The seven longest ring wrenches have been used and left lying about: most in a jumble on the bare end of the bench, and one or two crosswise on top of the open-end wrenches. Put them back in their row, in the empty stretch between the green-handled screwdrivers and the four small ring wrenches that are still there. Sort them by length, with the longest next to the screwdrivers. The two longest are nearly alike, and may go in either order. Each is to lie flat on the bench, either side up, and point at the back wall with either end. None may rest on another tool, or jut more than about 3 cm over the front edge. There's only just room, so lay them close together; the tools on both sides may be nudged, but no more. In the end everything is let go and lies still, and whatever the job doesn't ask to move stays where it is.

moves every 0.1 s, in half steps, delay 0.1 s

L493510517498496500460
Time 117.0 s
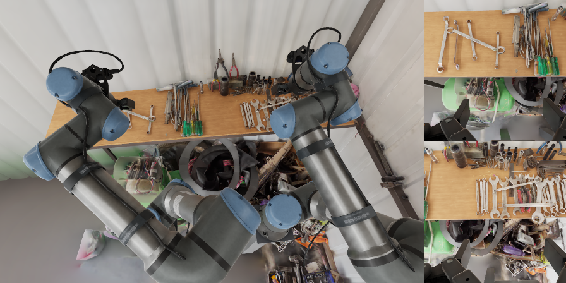C559 R568661397498589546600498507087 L412661381496588547600499509088

L484518534498492498460
L468542572493478495460
L456556594488468490464
L448570615482452485481
L446570615480444485487
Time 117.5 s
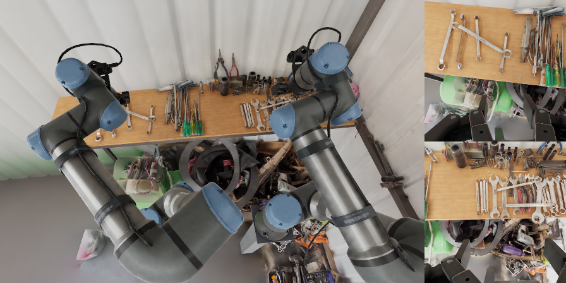C559 R568661397498589546600498507087 L406668395493591541597496524040

L448574615479436482500
L451574611477436482500
L452578608477434482500
L452582606477434482500
L452588604477438482500
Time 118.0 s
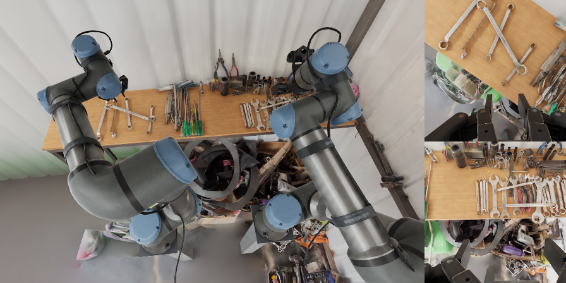C559 R568661397498589546600498507087 L395685420491597521572492569034

L454592604479440482500
L457602600480448487500
L457608598484452487500
L462608585487468492500
L467604576491476492500
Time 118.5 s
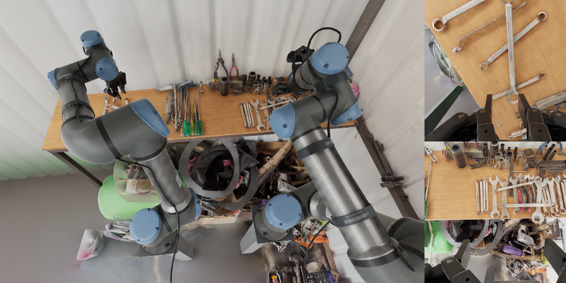C559 R568661397498589546600498507087 L384707443498600503536498593034

L479580551496490497500
L486556534
L496526513
L499514506
hold
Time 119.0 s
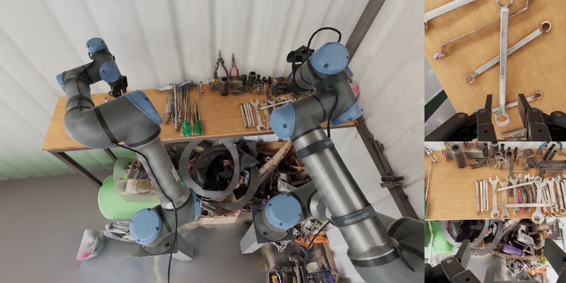C559 R568661397498589546600498507087 L380721452500600500529500596034

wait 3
L495514503
L491530505
L483568507500502502500
L476596508501502504500
L476608508501504506500
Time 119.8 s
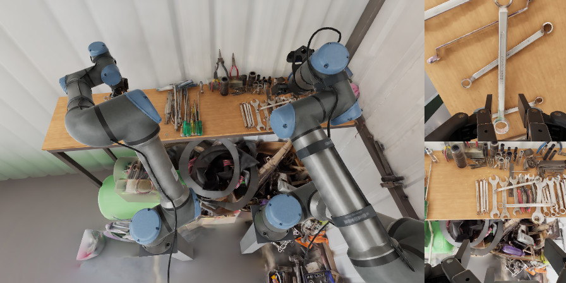C559 R568661397498589546600498507087 L379726453500600500530500595034

L481602507
L488574502
L492554501
L496522499
L498512500
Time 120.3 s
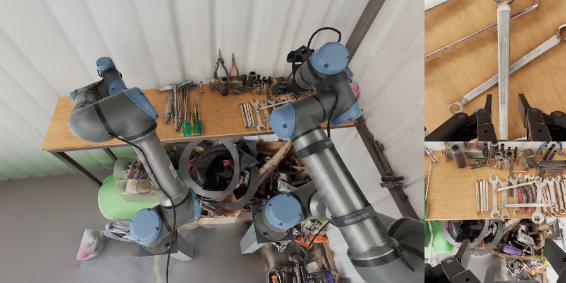C559 R568661397498589546600498507087 L376746455497600501532500595034

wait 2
L498502498
L498504498
L498506498
L498506500
L498506500
L498506500
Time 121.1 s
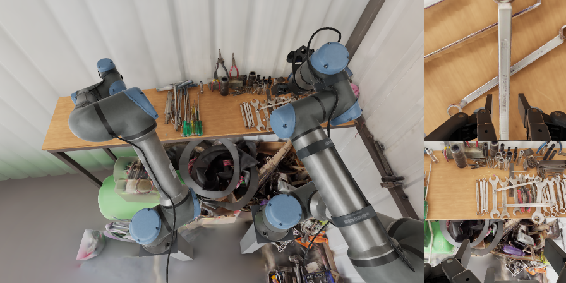C559 R568661397498589546600498507087 L375748455497600501532500595034

L498506500
L500506500
L500506500
L500506500
L500506498
